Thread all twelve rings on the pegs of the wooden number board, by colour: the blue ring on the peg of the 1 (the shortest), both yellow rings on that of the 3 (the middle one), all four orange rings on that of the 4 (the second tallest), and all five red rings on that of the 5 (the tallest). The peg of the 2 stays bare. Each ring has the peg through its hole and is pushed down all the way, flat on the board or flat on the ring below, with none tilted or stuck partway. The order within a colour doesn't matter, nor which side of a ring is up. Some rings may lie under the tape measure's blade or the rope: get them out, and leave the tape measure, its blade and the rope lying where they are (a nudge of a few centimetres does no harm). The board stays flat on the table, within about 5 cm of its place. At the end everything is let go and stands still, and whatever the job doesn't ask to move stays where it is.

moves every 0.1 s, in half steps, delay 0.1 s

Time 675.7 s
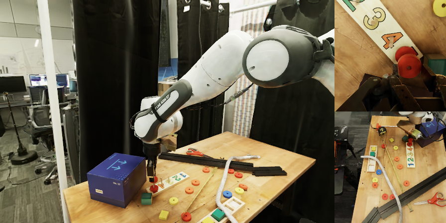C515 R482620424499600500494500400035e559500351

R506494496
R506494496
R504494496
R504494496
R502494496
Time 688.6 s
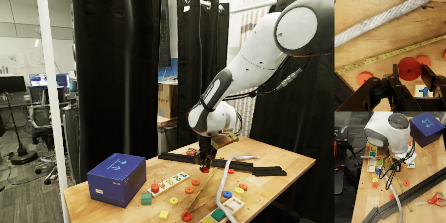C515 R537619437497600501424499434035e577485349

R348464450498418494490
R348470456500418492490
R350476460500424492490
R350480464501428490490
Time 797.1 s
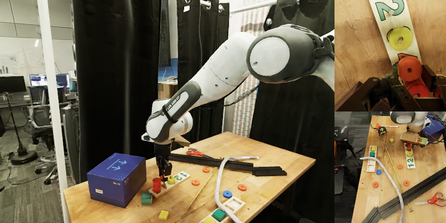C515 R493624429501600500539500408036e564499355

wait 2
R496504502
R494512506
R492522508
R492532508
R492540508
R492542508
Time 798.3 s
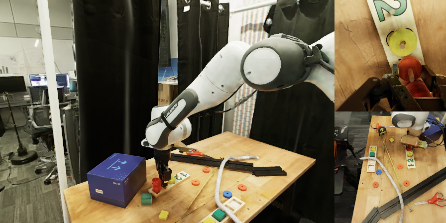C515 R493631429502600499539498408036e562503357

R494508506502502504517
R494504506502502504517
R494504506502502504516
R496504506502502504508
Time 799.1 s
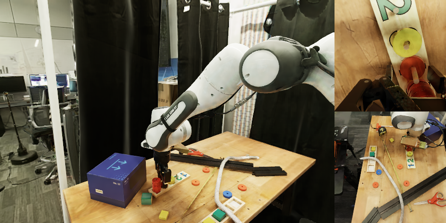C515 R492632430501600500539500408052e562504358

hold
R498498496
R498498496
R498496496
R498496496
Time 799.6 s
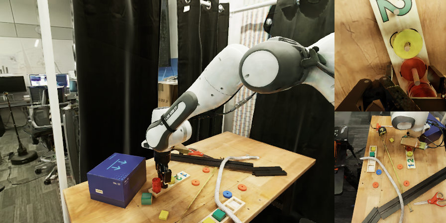C515 R492632430500600500538500408052e562504358

R500482496
R502468496
R504434494
R508402492
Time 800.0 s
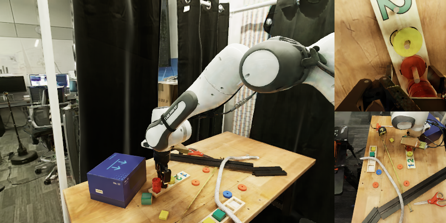C515 R492631431499600500538500408052e562503357

R531398490
R553406489496504496500
R602448493496520496500
R640484501496536496500
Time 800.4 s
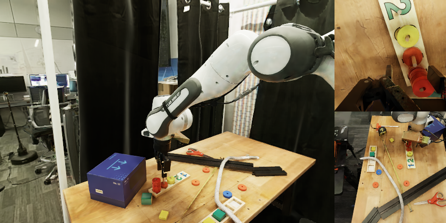C515 R494618433498600501536502407052e567497355

R672516509496554496500
R681530515498568498500
R658536510500572498500
R628538502500572498500
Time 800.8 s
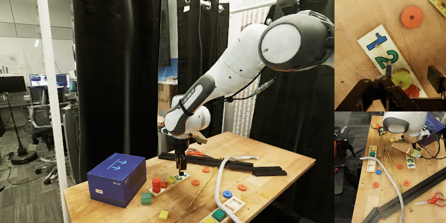C515 R515622437499600500510500401052e572492355

R582530492500558498500
R547524488500544500500
R523514487500526500500
R510510491502514500500
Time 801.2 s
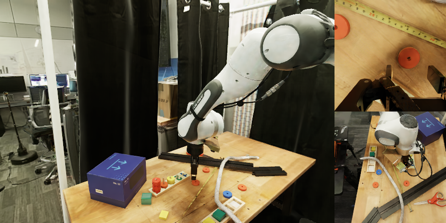C515 R529629437499600499479499402052e574492356

R506504494502506498500
R506502496
R504500496
R504498498
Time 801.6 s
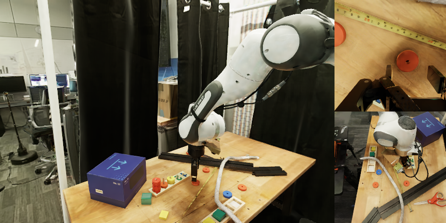C515 R529629437499600499477499403052e574492356

R504498498
R504498498
R504498498
R504498496
R502498498
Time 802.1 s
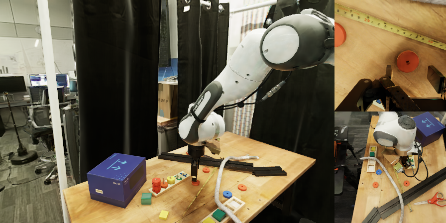C515 R529629437500600500477500403052e574492356

hold
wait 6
R502508498
R502520498
R502530498
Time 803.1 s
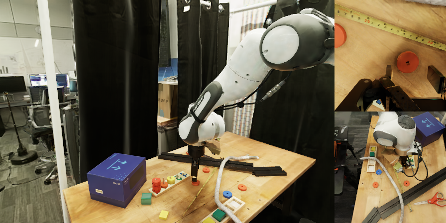C515 R529630436500600500477500403052e573492355

R500538500
R498538504
R496538506
R494530506
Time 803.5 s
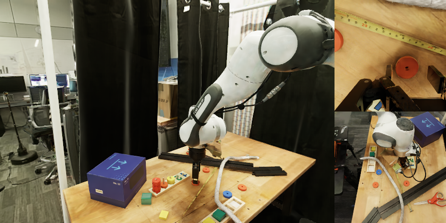C515 R530632436501600500477500403052e573492356

R492524506
R490518507
R490516507
R490516507
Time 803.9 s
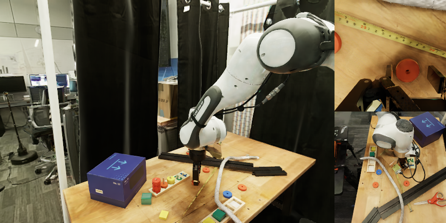C515 R531634436501600500477501403052e573493356

R490514507
R492512508498500502476
R496506508500500502476
R500502506500498502479
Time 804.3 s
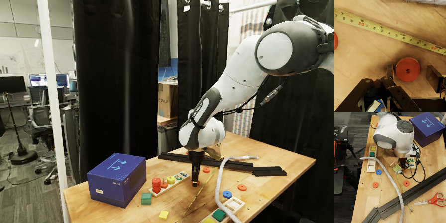C515 R529635436500600500476500403044e572494357

R502498504500498500489
R502500500500498500493
R500500498500498500493
R500498496500498500493
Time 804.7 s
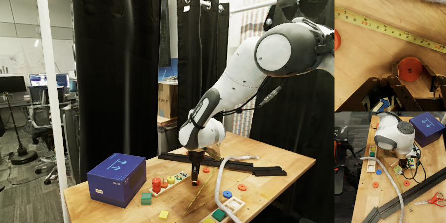C515 R529636437500600500476500403036e572495358

hold
hold
hold
hold
R502500498
R502502498
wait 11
R502488498
R502474496
R502436496
R504396494500498500490
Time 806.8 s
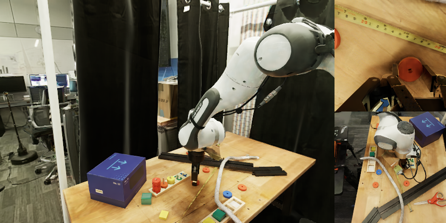C515 R529635437500600500477500403036e573494357

R497372490498488498490
R493364482496478498490
R455390472498466496490
R418422462498456494490
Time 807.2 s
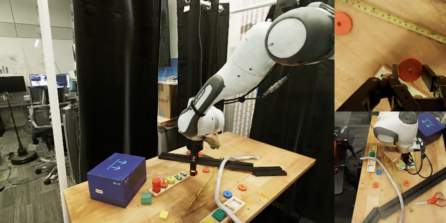C515 R526621438497600501483500401036e575489353

R376458454498450492490
R350480454498446492490
R361500467500448492490
R383518484500452492490
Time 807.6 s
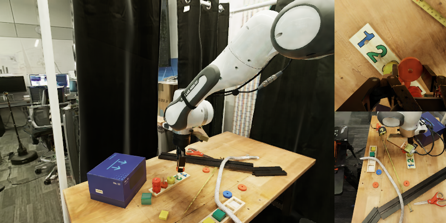C515 R505614428496600500511500401036e573488350

R428530502500464492490
R459536514500472492490
R485528519500484492490
R495518520500490492490
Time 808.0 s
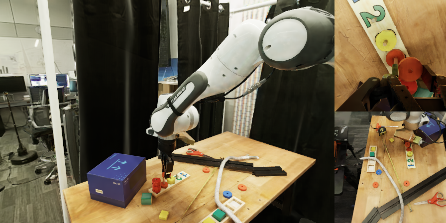C515 R496618426497600499525500403036e568492351

R497508518502496494490
R497504516502496494490
R497502514502498494490
R495504512502498494490
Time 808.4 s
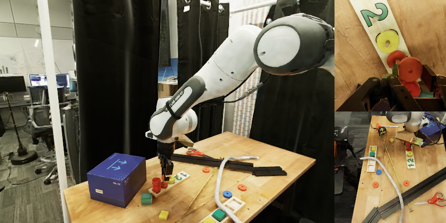C515 R495621426498600499528499404036e566495353

R495502512502498494490
R495500512502498494490
R497498514502498494490
R497496514502498494490
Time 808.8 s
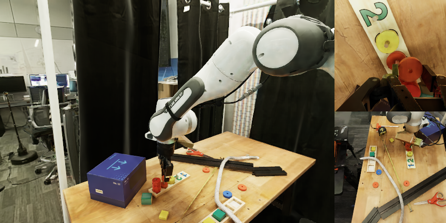C515 R495622426498600498528499404036e566495353

R497494514502498494490
R497494514502498494490
R499496510
R500498506
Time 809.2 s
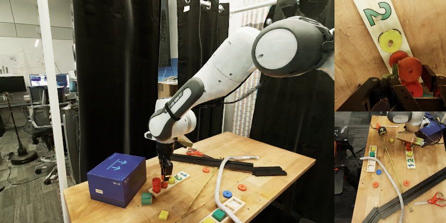C515 R495622427499600499529500404036e566496353

hold
hold
hold
hold
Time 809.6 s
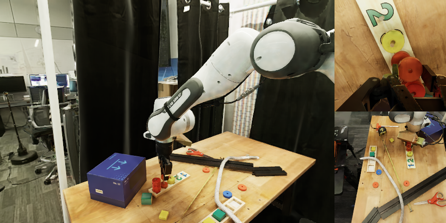C515 R495622428500600499529499404036e565496354

hold
hold
R498500498
R494502498
R496502502
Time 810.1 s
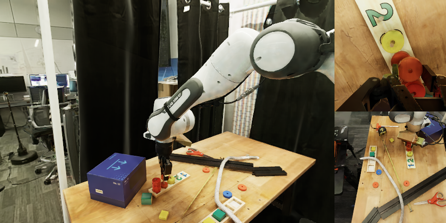C515 R495622428500600499529499404036e565497354

R498502504
R498504506
R498504504
R498504506
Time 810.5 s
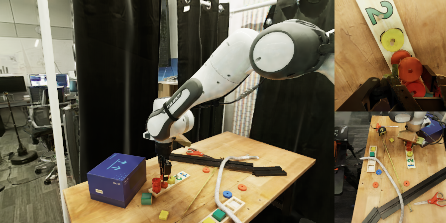C515 R494622428500600499529499404036e565497354

R500504506
R498504504
R498504504
R500504504
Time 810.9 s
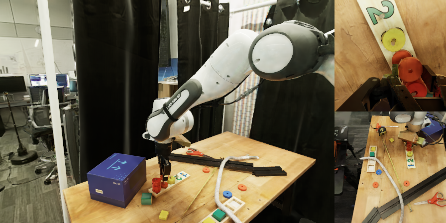C515 R494622428500600499529499404036e565497354

R500504506
R498504504
R498504504
R498502504
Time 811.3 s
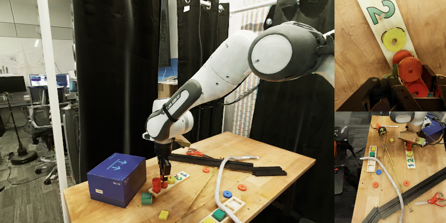C515 R494623428500600499529499404036e564498354

R500502506
R498504504
R498504502
R498504504
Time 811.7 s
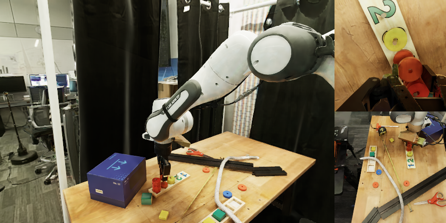C515 R493623429500600499529499404036e564498354

R500504506
R500506506
R498506504
R500506504
R500506504
R500506502
R500506502
R500506502
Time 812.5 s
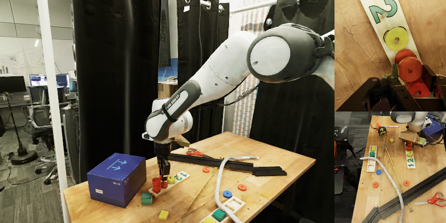C515 R493623429500600499529499404036e564498355

R500504502
hold
R498496502
R498496502
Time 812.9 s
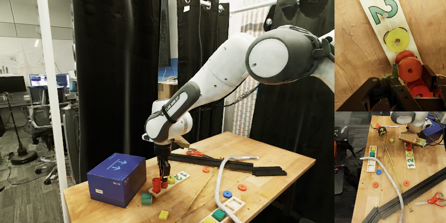C515 R493624429501600499529499404036e564499355

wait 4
R498506502
R494512506
R494522508
R494532508
R494536508
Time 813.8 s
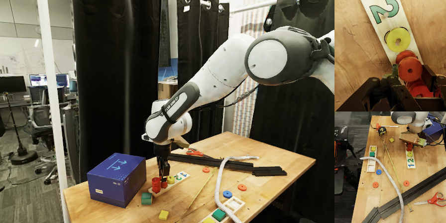C515 R493625430501600499529499404036e563500355

R494536506
R494526506
R496516506
R494508506504500504517
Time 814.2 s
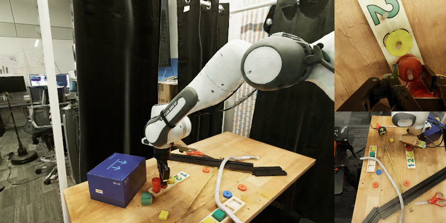C515 R493629429502600498529498404036e562502356

R494504506504500504517
R496504504504500504516
R498506504502500502508
R500506500
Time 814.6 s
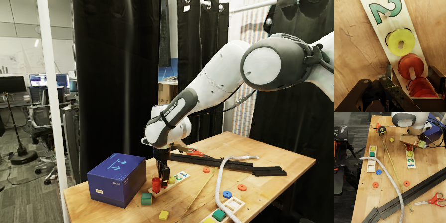C515 R492629430501600499529499404053e562503357

R500506500
hold
hold
hold
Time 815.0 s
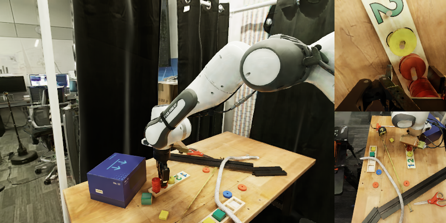C515 R492630430500600500529500404053e562503357

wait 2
R502496498
R502496498
R502482496
R502468496
R504436494
R508408492
R534406502498504500494
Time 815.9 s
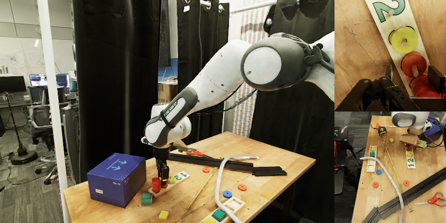C515 R491627431499600501529501404053e562502356

R560416509496508498494
R593450527496526498500
R612480538494544498500
R620500544494568500500
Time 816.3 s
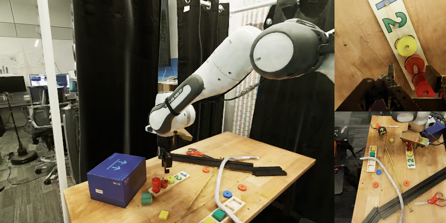C515 R498617436500600503522503403046e566496354

R618510548494586502500
R610510550496602504500
R604510551498612504500
R599510553498618504500
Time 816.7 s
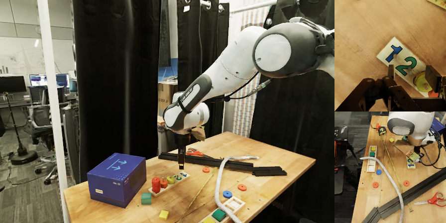C515 R517619446502600501480501402046e570495357

R597512555498622504500
R595518559500618504500
R595524563500614504500
R583536556500602504500
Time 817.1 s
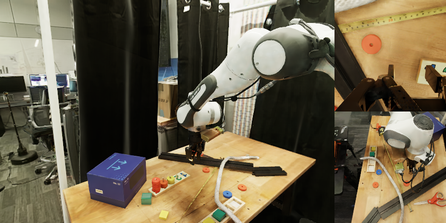C515 R534620455502600501427502431046e572496358

R571544552500590504500
R542546540498566504500
R518544531498548504500
R499536522500528502500
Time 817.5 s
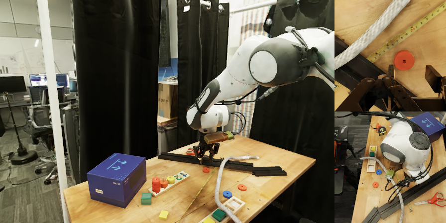C515 R547625461501600500405501468046e572499362

R489528515500516502500
R485518511500508502500
R486510509498506504500
R486504507
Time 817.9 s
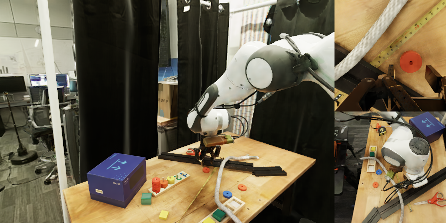C515 R548629463502600501403502475046e572501363

R486504505
R488504505
R488504503
R490506503
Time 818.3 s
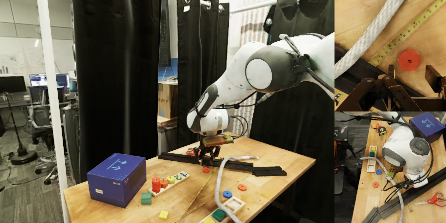C515 R547629463501600501403501476046e571502364

R494504502
R496504498
hold
hold
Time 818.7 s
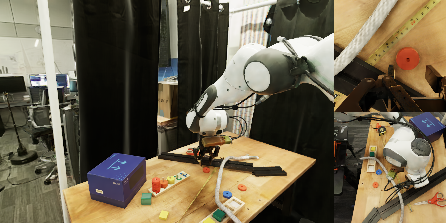C515 R546629464500600500403500477046e571503364

hold
hold
hold
hold
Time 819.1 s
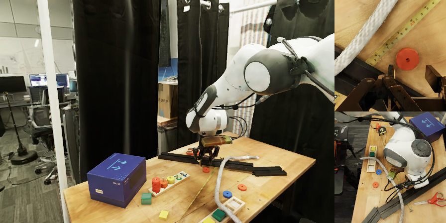C515 R546629464500600500403500477046e571503365

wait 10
R502508500
R502518500
R502528500
R502538500
R502538502
R500536506
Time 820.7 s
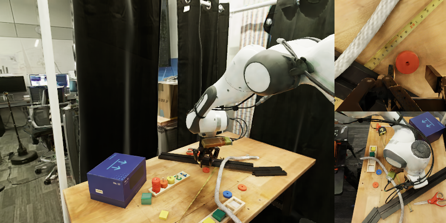C515 R546631463500600498403499477046e571504365

R498528510
R497520512
R497514514506498500500
R497512516506500500500
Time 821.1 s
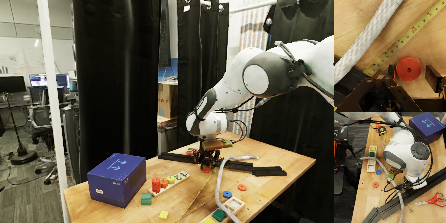C515 R547634462500600497403500477046e571505366

R497512514506500500500
R497512514
R497512512504498500482
R498510508502498500482
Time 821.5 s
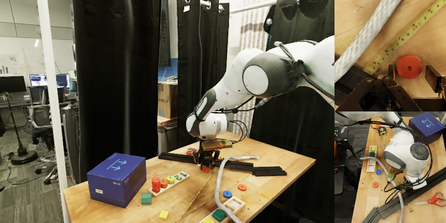C515 R547635463500600499403500478045e571505366

R498506506502498500485
R498502504502498500493
R498502502500498500493
R498502500500498500493
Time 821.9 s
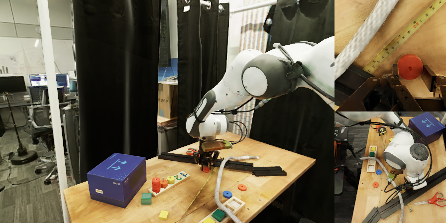C515 R546635464500600500403500477036e571506366

hold
hold
hold
hold
